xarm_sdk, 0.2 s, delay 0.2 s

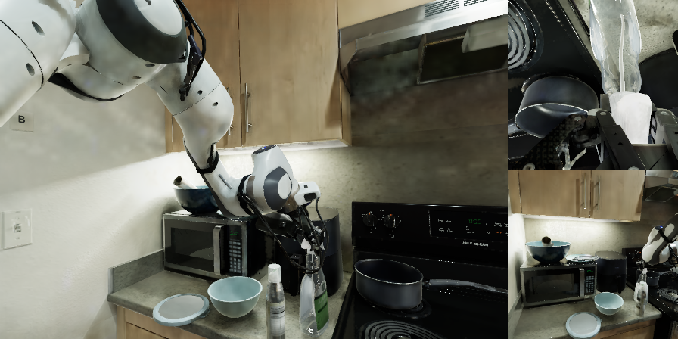R 746 -179 239, 46 -26 -85, 48 88 0, 32. Camera 2 -309 472, 92 39 1, 39 -92 -2
arm.set_servo_cartesian([745.9, -178.7, 238.8, -179.7, 31.8, 151.4])
arm.set_gripper_position(313)

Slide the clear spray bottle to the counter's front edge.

arm.set_servo_cartesian([683.9, -185.4, 246.7, -180.1, 31.8, 155.4])
arm.set_gripper_position(1)
